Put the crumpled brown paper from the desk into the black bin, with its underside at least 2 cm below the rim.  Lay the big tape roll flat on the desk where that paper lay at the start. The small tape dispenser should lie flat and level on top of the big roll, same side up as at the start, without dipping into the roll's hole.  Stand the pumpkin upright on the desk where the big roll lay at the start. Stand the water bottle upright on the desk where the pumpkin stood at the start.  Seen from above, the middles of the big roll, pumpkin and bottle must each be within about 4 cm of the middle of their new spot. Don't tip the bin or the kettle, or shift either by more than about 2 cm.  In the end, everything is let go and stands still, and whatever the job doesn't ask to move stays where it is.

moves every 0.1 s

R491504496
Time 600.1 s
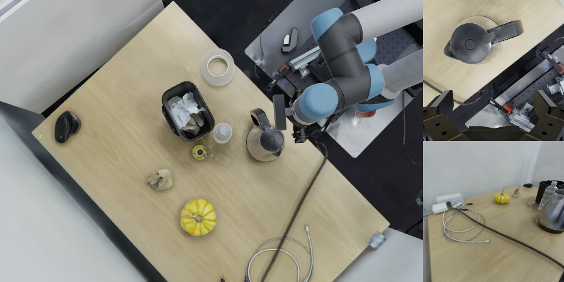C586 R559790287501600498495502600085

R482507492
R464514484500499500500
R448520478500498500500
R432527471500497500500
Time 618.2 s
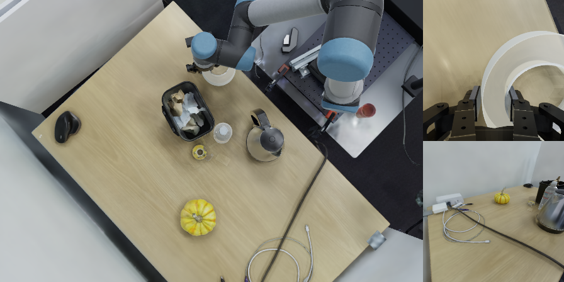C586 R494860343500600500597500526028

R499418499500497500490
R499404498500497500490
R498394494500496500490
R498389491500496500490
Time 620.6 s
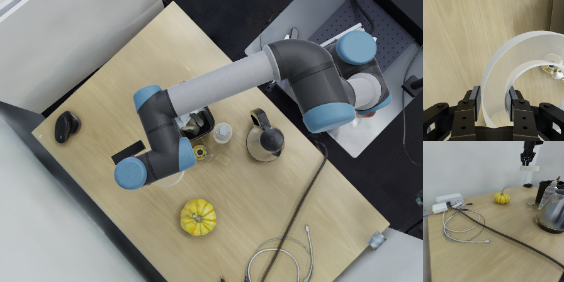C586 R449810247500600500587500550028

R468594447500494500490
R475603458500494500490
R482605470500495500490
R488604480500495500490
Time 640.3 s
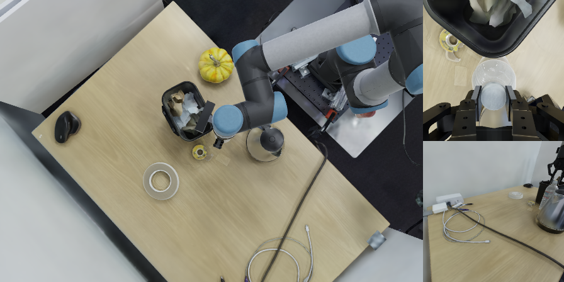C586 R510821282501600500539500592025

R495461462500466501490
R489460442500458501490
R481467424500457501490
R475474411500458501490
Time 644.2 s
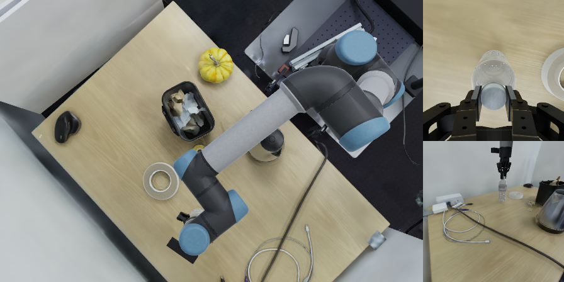C586 R487822208499600500418500558026

R501504501500500499530
R501493501500500499529
R501484501500500499513
R501477511502491498500
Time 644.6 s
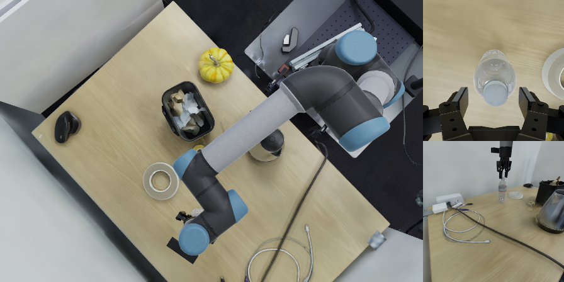C586 R487821208500600500418500557055

R501473520504482498500
R503475545505474497507
R504480567506469497506
R505488586507467498509
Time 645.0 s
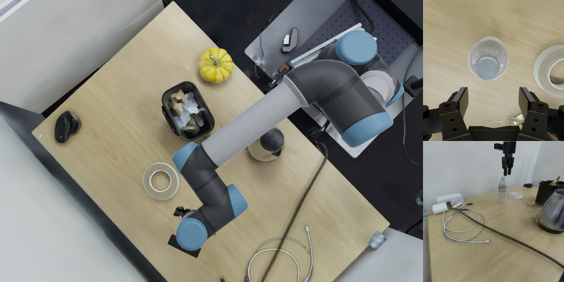C586 R487817217502600504409500541056

R505496598507467498509
R505510600508463498510
R505521598509459499507
R504539591510456500510
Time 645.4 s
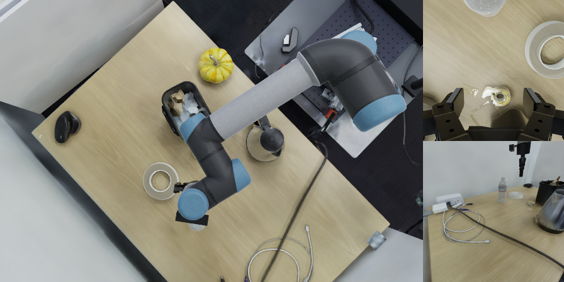C586 R488819240501599511401500512065

R503554583511454500509
R501569571511455501510
R500580561510456502508
R499583548509461503508
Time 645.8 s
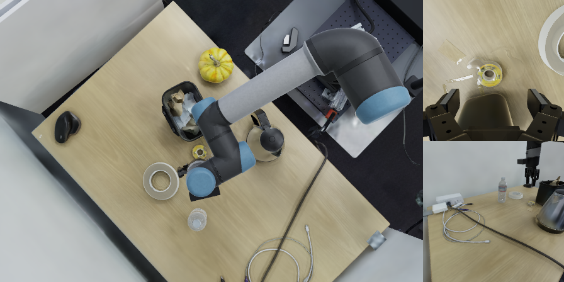C586 R488834258495598519403500474073

R499583539508465503506
R499575529507472503505
R500568522506477502500
R500553515504483502500
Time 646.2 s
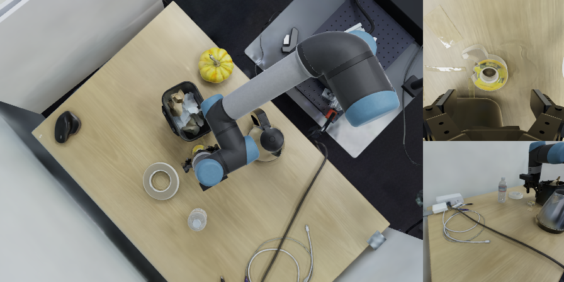C586 R488853265487597522413500450078

R500541510503488501500
R500527507502492501500
R500516504501496500500
R501509503
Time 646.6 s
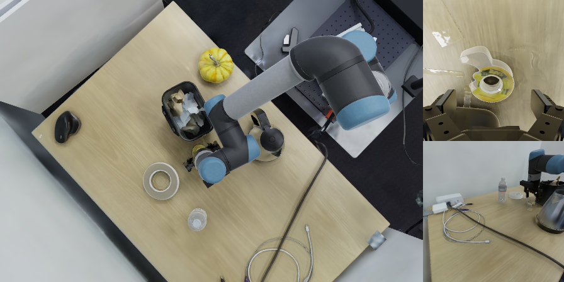C586 R488860267484596522417500443079

R501505502
R501503502
R501502502
R501501501
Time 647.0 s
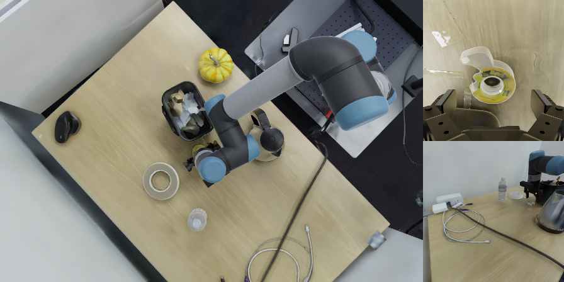C586 R488861267484596522418500443079

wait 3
R500507501
R500515501
R500518501
R499519501
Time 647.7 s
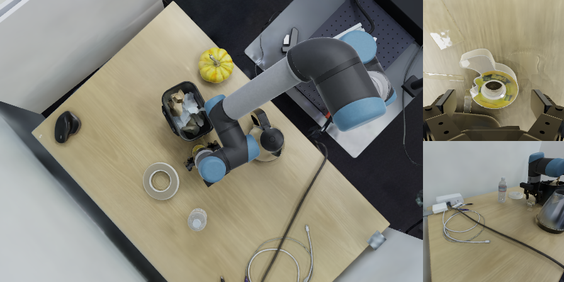C586 R488864267485596523418500443079

R499515501
R499510500
R499505500500499500460
R499502500500499500460
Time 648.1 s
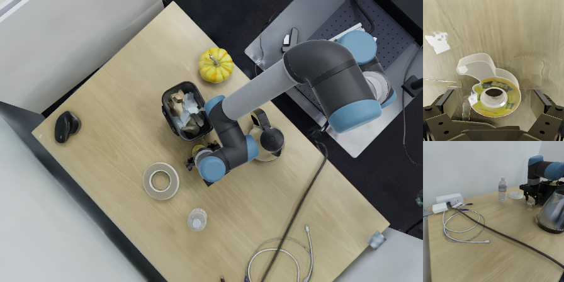C586 R488867268485596523418500443079

R500500500500500500460
R500499500
R500499500500500501460
R500499500500500501460
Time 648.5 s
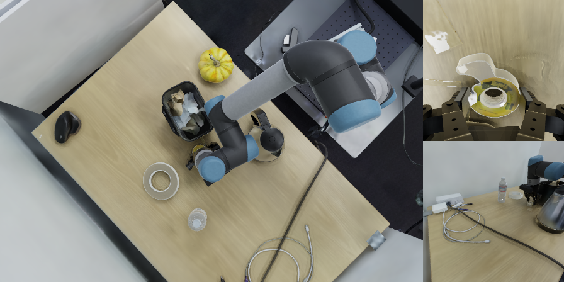C586 R488867268485596523418500443051

R500499500500500500460
R500499499500500500460
R500499499500500500460
R500490498
R500481497
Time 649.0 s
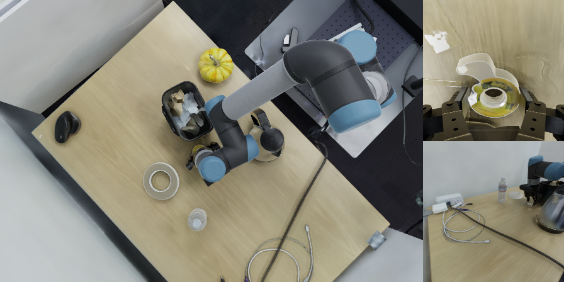C586 R488867268485596523418500443051

R494467489
R486454481
R467452469
R450454461
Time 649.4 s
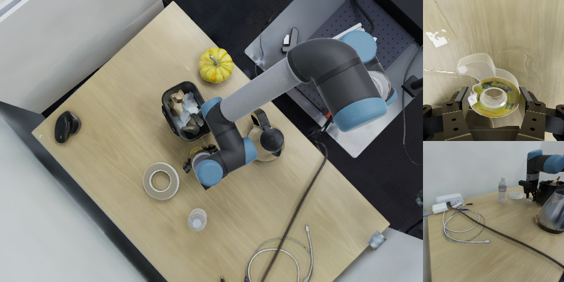C586 R485859264485596523418501443051

R439464458
R434474458
R439487463
R446497468
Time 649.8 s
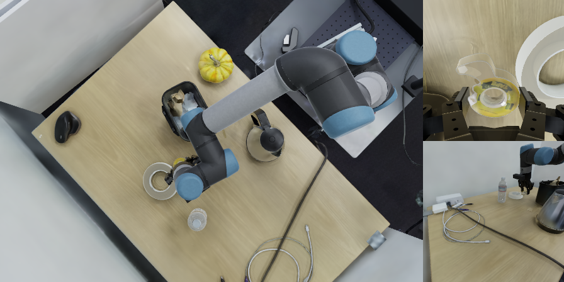C586 R470852255485596523418500443051

R460505476
R472510483
R484508489
R491506494
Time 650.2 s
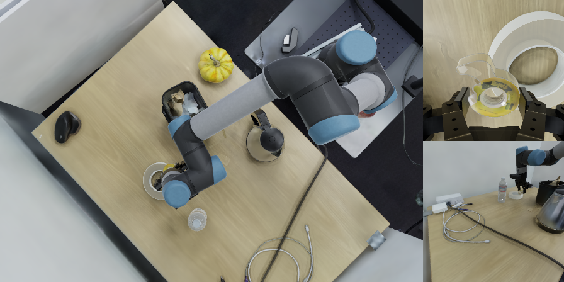C586 R462854250485596523418500443051

R496503496
R498501497
R499499498
R499498498
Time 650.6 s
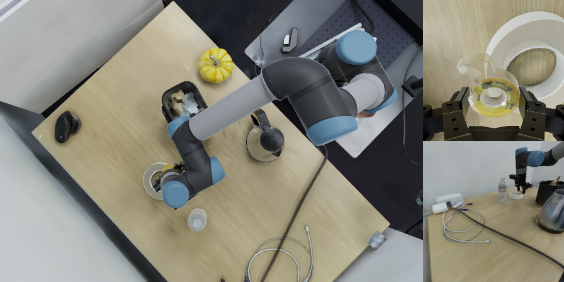C586 R461855250485596523418500443051

R499498498
hold
hold
hold
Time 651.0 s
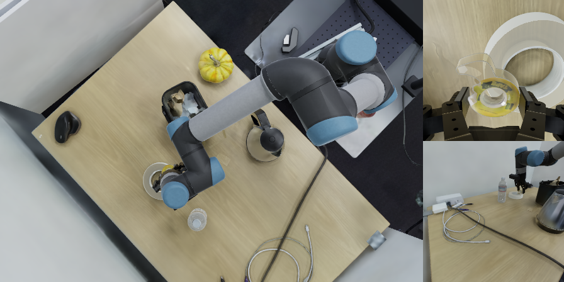C586 R461854249484596523418500443051

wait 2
R499507500
R498513499
R498516499
R498517499
R498513500500500500521
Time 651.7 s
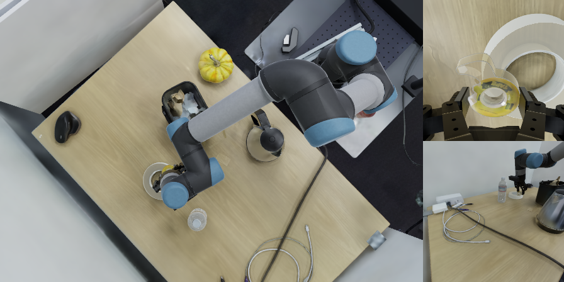C586 R461858249485596523418500443051

R499509500500500500521
R499505500500500500521
R499503500500500500521
R499492500500500500521
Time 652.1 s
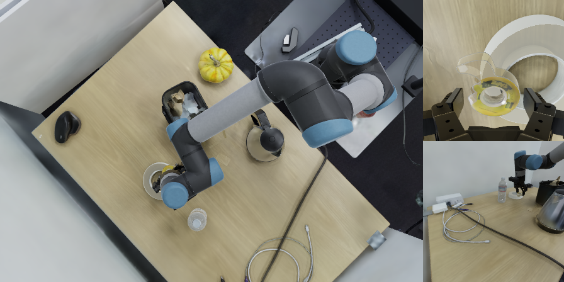C586 R460859249485596523418500443068

R499482500500500500508
R500466500
R500451500
R500445500
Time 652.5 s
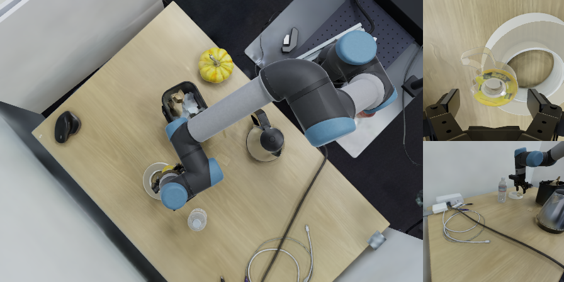C586 R460854249485596523418501443072

R499443500
R499451500
R500459500
R500470500
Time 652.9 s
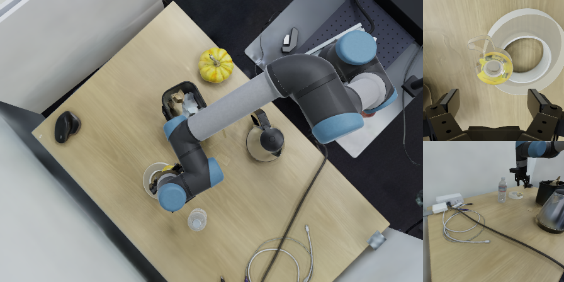C586 R460843249485596523418501443072

R500479500
R500486500
R500490500
R500492500
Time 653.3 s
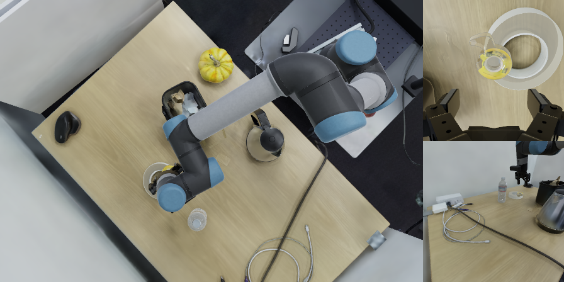C586 R460840249485596523418501443072

R500493500
R500495500
R500497500
hold
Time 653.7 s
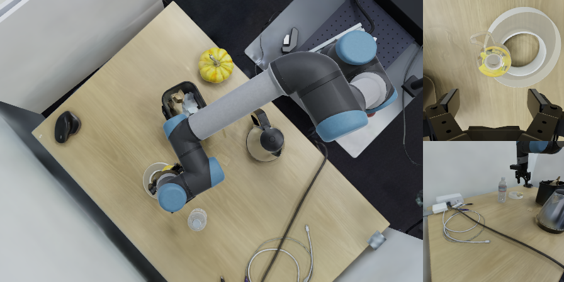C586 R460839249485596523418500443072

hold
hold
R500502500
R500502500
R500502500
R500502500
R500502500
R500502500
R500502500
R500502500
R500502500
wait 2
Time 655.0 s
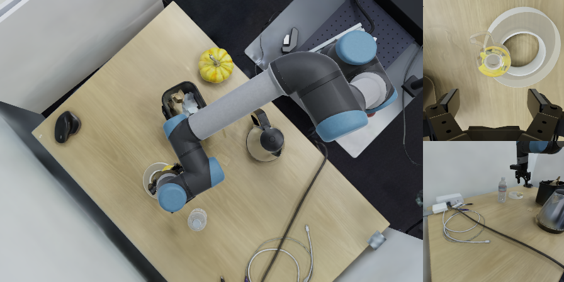C586 R460839249485596523418500443072

hold
hold
hold
hold
